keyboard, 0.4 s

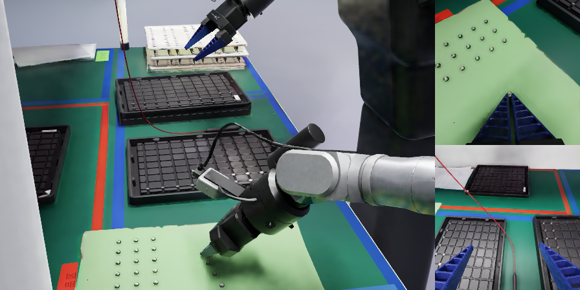R -61 386 1306, -78 58 -23, -27 2 96, 103. L -21 605 802, -62 71 33, 47 0 88, 7. Camera 616, 0 44 90, 100 0 0

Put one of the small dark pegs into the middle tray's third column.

L> d6 r16 w15 e1 x7
